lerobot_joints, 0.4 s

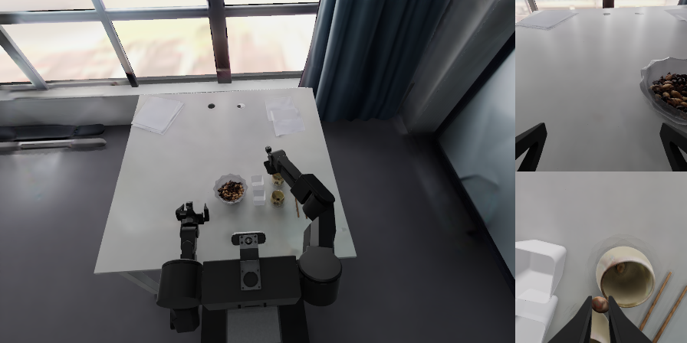R joints -61 14 63 -46 -59 -9 76, 615 -141 107, 13 5 -99, 31 -95 -1, 14. L joints -6 -8 4 107 7 -2 -32, 433 254 126, 94 0 -34, -1 -100 -3, 99. Camera -176 -9 1321, 55 -3 -83, -6 -100 0
{"right_j1.pos": -61.3, "right_j2.pos": 14.0, "right_j3.pos": 62.9, "right_j4.pos": -46.1, "right_j5.pos": -58.6, "right_j6.pos": -9.3, "right_j7.pos": 75.6, "right_grip.pos": 14, "left_j1.pos": -5.9, "left_j2.pos": -8.0, "left_j3.pos": 3.5, "left_j4.pos": 107.0, "left_j5.pos": 7.1, "left_j6.pos": -2.2, "left_j7.pos": -31.5, "left_grip.pos": 99}

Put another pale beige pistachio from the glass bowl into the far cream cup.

{"right_j1.pos": -61.8, "right_j2.pos": 14.9, "right_j3.pos": 64.4, "right_j4.pos": -41.8, "right_j5.pos": -61.0, "right_j6.pos": -7.9, "right_j7.pos": 73.8, "right_grip.pos": 8, "left_j1.pos": -5.9, "left_j2.pos": -8.0, "left_j3.pos": 3.5, "left_j4.pos": 107.0, "left_j5.pos": 7.1, "left_j6.pos": -2.2, "left_j7.pos": -31.5, "left_grip.pos": 99}
